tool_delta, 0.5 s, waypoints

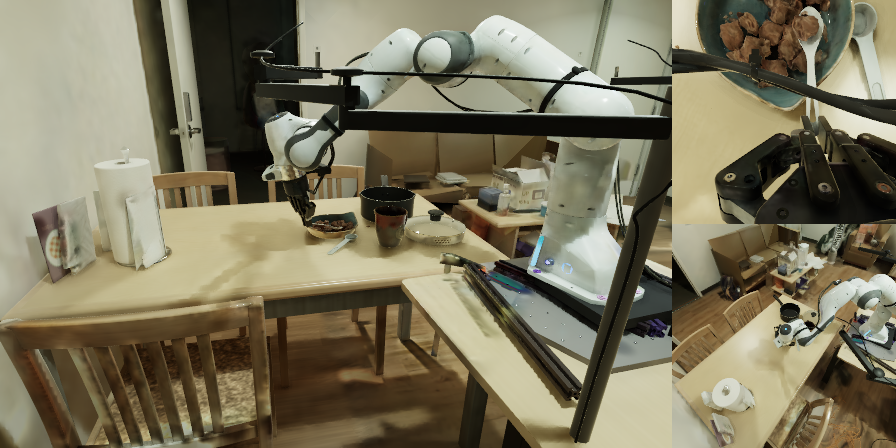R -92 433 1161, 21 96 18, 58 3 -81, 12. Camera 509, 0 35 94, 100 0 0

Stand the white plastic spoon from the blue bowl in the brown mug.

R585510368496422499488
